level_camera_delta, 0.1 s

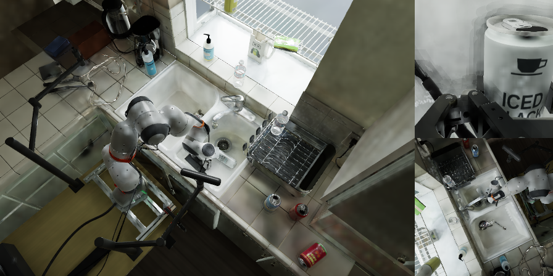R -46 1554 665, -15 94 32, -71 -33 62, 58. Camera 1376, 0 89 45, 100 0 0

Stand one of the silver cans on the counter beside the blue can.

R500473500501500500499
